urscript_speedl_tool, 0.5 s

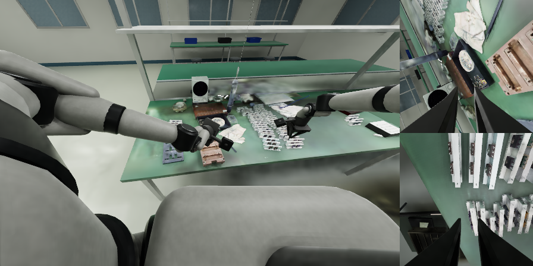R 507 455 427, 9 100 -1, 14 0 99, 20. L 70 371 374, 45 59 67, -42 80 -42, 20. Base. Camera 567, 0 72 70, 100 0 0

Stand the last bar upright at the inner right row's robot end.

halt
